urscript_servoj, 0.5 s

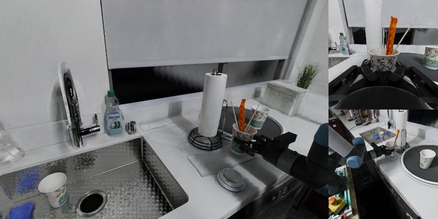R joints -202 -80 143 -58 63 -182, 523 55 94, 99 9 -7, 9 -100 0, 74. Camera 141 580 459, 84 -36 -41, -38 -92 4
servoj([-3.5208, -1.3977, 2.4909, -1.0172, 1.1059, -3.1739])
rq_move(33)

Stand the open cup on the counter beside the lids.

servoj([-3.5221, -1.3110, 2.5095, -1.1237, 1.1051, -3.1756])
